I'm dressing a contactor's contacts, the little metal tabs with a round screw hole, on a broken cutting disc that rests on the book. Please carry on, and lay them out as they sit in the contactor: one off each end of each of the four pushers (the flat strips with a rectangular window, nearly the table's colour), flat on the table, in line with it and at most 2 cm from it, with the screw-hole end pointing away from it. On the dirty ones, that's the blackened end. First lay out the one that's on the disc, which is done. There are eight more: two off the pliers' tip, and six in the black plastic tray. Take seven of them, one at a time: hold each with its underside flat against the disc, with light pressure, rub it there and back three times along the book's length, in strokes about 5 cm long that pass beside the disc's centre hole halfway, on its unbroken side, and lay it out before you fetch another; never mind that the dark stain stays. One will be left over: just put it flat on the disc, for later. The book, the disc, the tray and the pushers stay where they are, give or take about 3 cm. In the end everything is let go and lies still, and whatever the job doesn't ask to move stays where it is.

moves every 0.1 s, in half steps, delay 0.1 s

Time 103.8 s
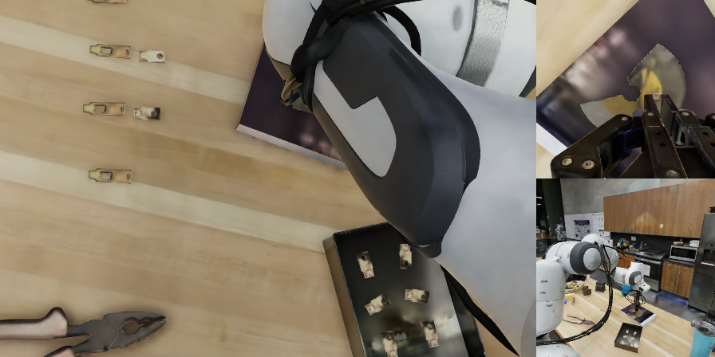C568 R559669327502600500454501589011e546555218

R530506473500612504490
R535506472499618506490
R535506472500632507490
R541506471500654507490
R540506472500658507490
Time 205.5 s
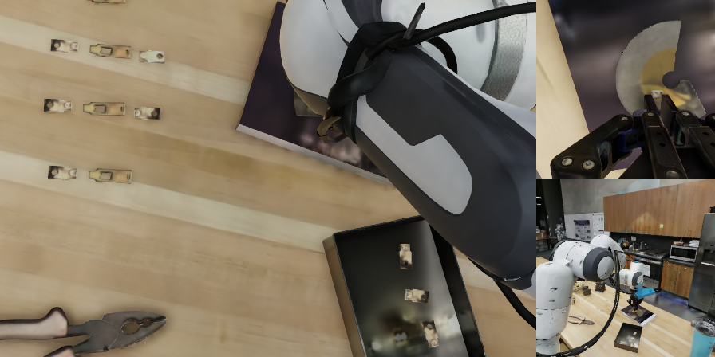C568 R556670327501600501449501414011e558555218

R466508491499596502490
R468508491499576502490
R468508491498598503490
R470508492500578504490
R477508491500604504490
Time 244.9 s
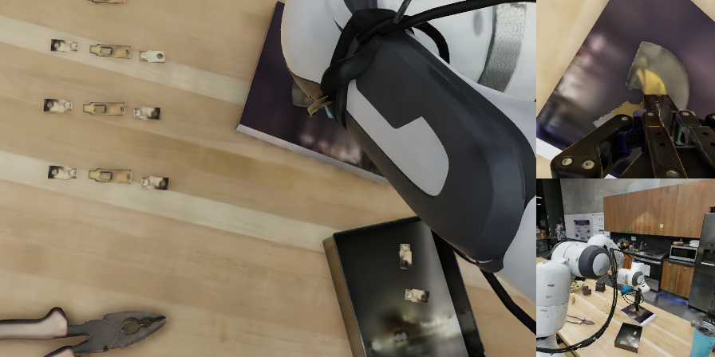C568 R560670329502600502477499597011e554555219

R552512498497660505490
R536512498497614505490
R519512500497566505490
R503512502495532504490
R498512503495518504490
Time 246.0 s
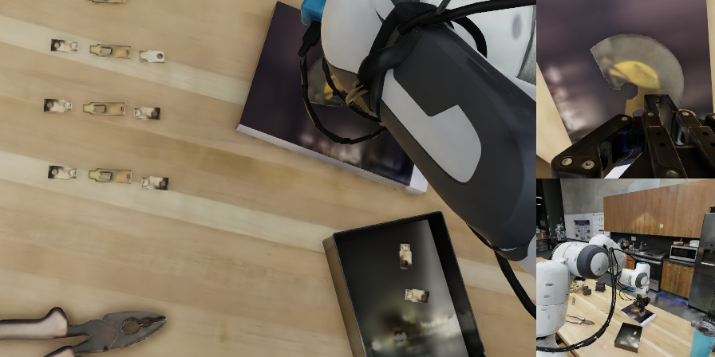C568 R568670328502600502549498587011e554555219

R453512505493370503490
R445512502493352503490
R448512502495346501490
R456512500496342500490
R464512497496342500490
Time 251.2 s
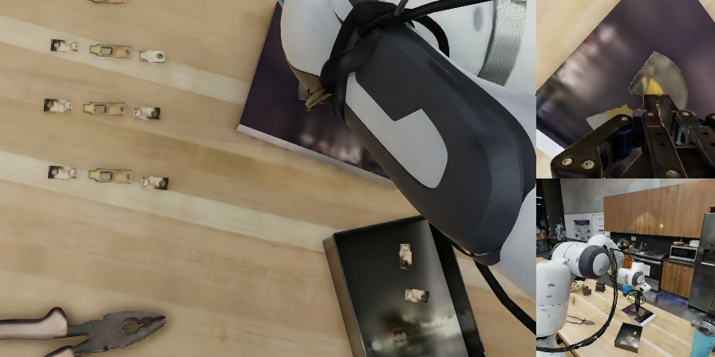C568 R559670329501600501445500583011e554555219

R480512498497380501490
R484512500497400501490
R484512500497388501490
R488512500497422501490
R489512498497450501490
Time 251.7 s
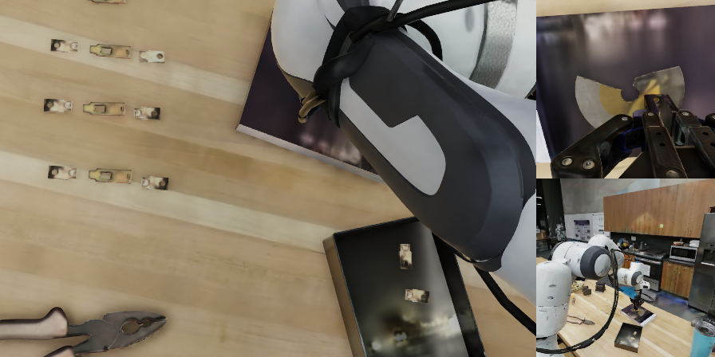C568 R556670329500600501403500523011e555555219

R493512500497478501490
R494512499497492501490
R494512499
R494512499
R494512499
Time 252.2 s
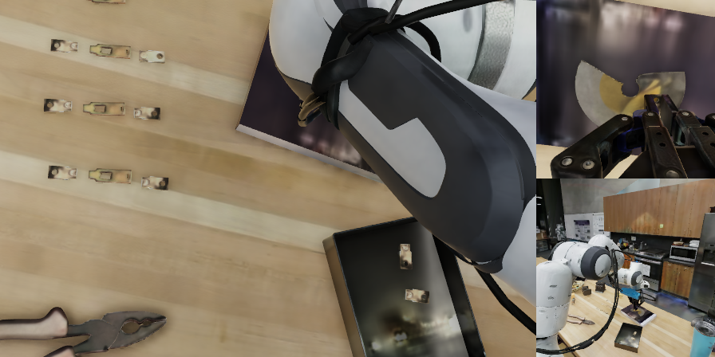C568 R556670329501600501401501514011e555555219

R494512499
R487494502
R480478502497504501490
R431468515497522501490
R385460529497540501490
R339460544498566499490
R316464559499584497490
R310474566498600496490
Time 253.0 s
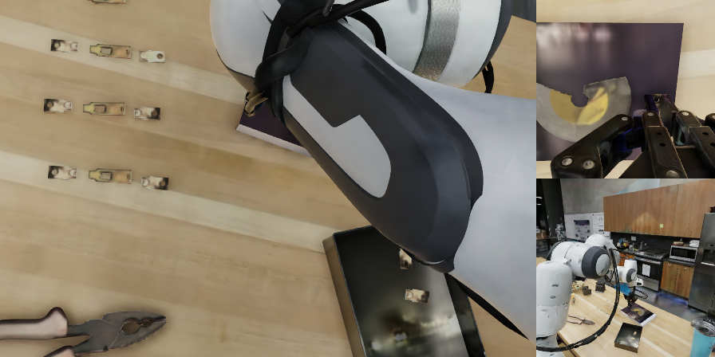C568 R540667330500600500406500533011e552556221

R312482570498610496490
R320486572495614497490
R327488576496614495490
R352496573496606495490
R371502568498598496490
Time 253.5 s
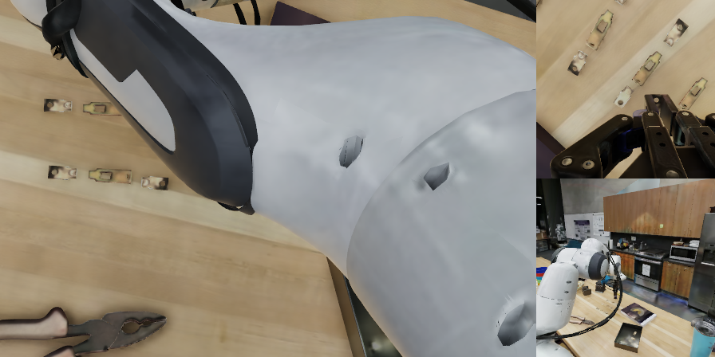C568 R503667338500600498447502585011e541564231

R415514554498576496490
R449520542499558497490
R477514531498536499490
R491506523498522499490
R494492518500514500490
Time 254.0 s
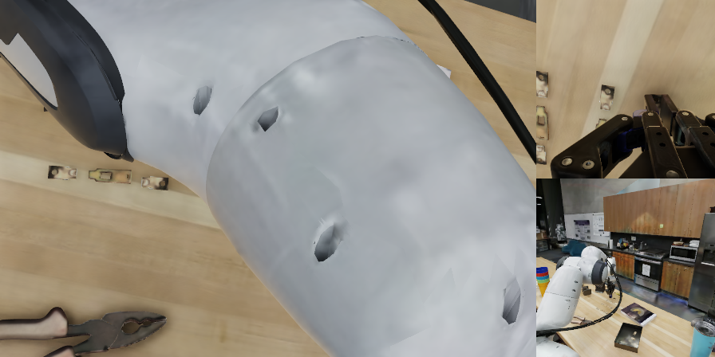C568 R490674344501600496484504599011e533575239

R492488514500510500490
R491488511500508500490
R489488510500508500490
R489488510500508500490
R489488510500508500490
R489488510500506500490
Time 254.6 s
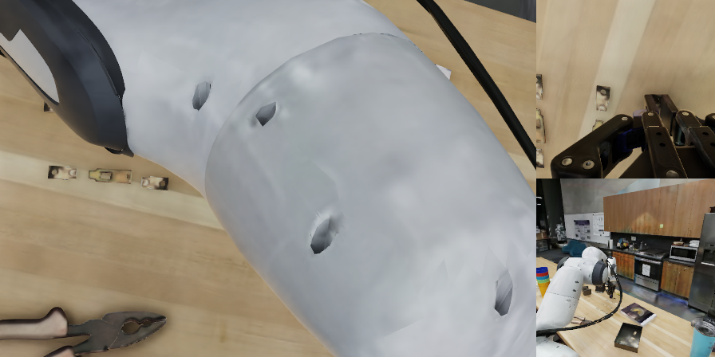C568 R490675345501600496486504599011e532576240

R489488510500506500490
R490488508
R490488506
R492490502
R497492501
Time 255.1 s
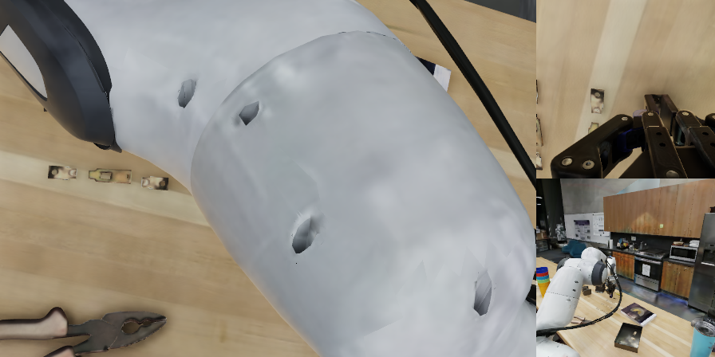C568 R489674346501600496488504599011e531577240

R501496498
hold
hold
hold
hold
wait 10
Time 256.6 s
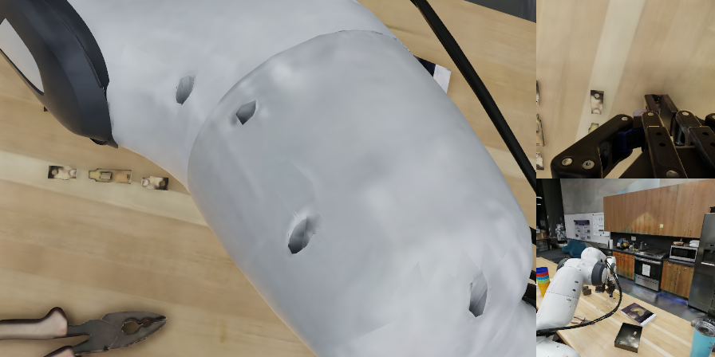C568 R489673346501600496489504599011e531577241

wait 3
R498496499
R498496499
R498500499
R498506499
R498506499
R500508500
R499506502502500501514
R498504503502500501511
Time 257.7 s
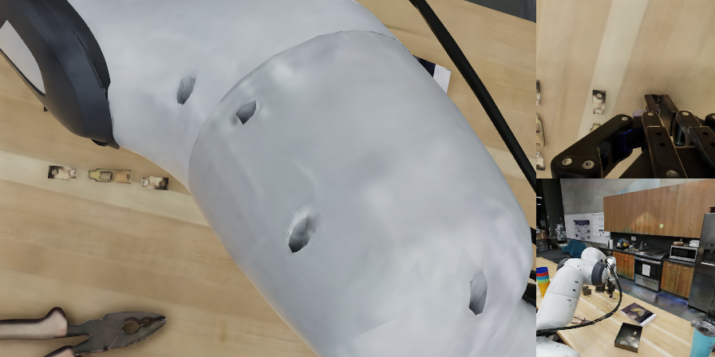C568 R489674345501600495488505599011e531577241

R498502503502500501511
R498502503
R498502503
hold
hold
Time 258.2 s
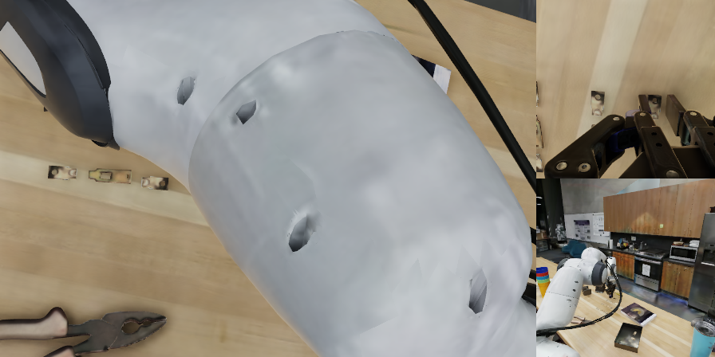C568 R489675346501600496488504599022e531577240

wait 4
R501474498
R503448499
R533418475500502500500
R563394449
R606412412497506498500
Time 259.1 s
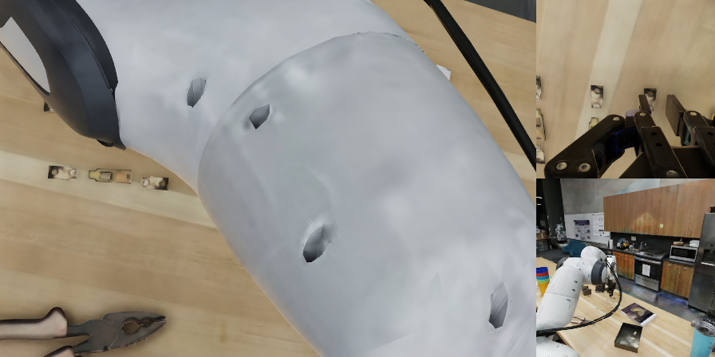C568 R490669346500600498489502599022e533574238

R637440379497506498500
R655470357495508497500
R660490351497510498500
R660496351498510499500
R657496353500512500500
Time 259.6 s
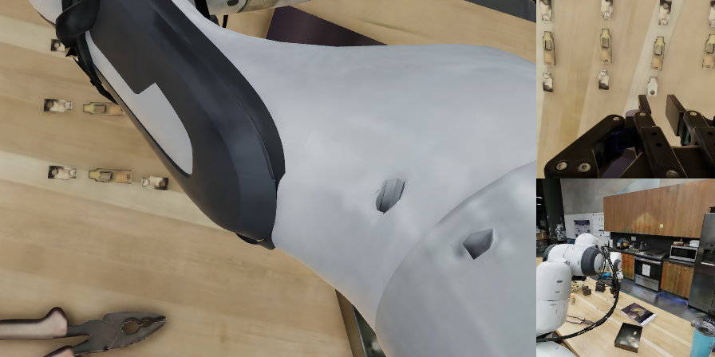C568 R514660328501600495493505600022e542557221

R654492359502512501500
R652488362503512499500
R649486367503512499500
R647486371504512500500
R643484373503512502500
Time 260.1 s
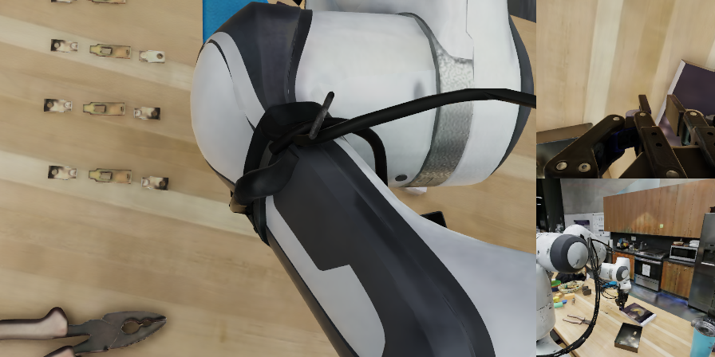C568 R544662304501600493500507600022e548547199

R643484376503512502500
R642486378503510502500
R642490382506508501500
R615512408505508499500
R587532431507506497500
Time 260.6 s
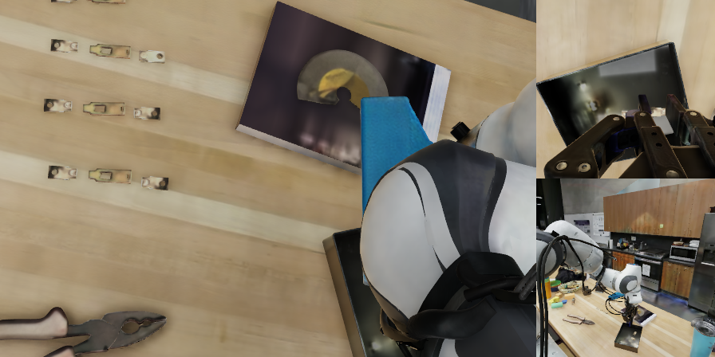C568 R571663280498600492508508599022e551544181

R552542463503502495500
R526544488
R517532503501498494500
R516524512501498494500
R519514516499498495500
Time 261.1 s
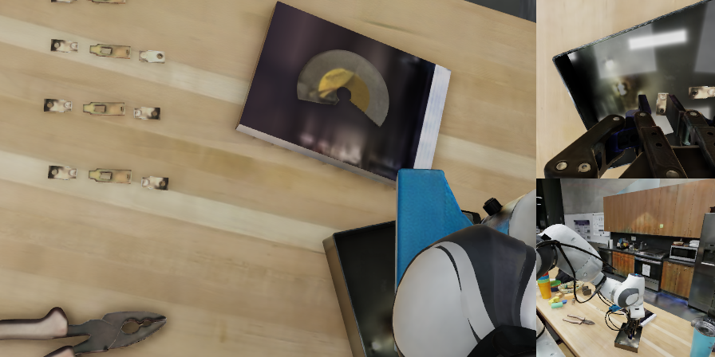C568 R578671272497600495511506599022e551544177

R518510517
R518502517
R518498520
R518494520
R518494520501498494500
